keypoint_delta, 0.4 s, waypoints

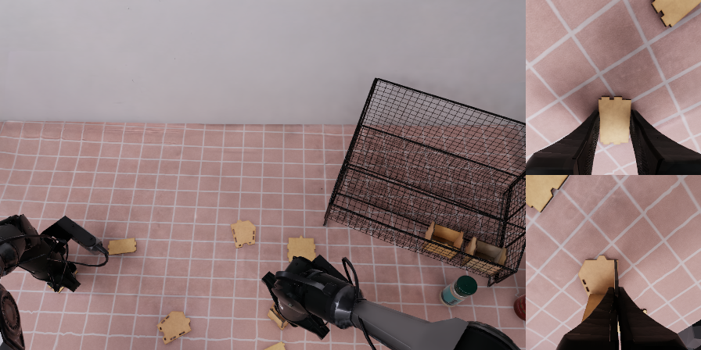R 61 889 183, 0 100 0, 71 0 -70, 2. L -397 927 264, 0 100 -1, 82 -1 -57, 30. Camera 939, 0 88 47, 100 -1 0

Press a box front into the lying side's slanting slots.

R499500501505500495498499501 L499478500489500509507500496
